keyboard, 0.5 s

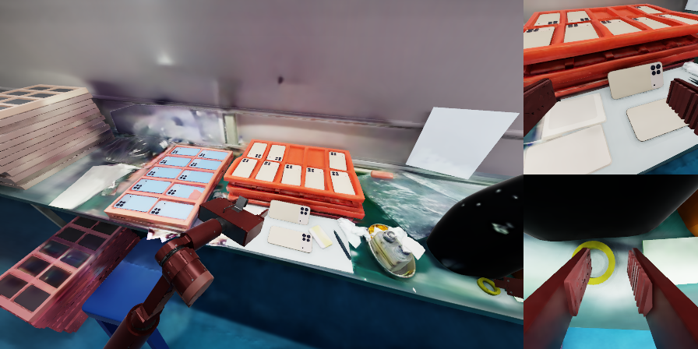R 734 601 194, 10 86 50, 98 0 -20, 30. L -33 463 385, 48 46 75, 85 -1 -53, 92. Base. Camera 646, 0 64 77, 100 0 0

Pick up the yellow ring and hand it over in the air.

R> d3 f15 w5 x1
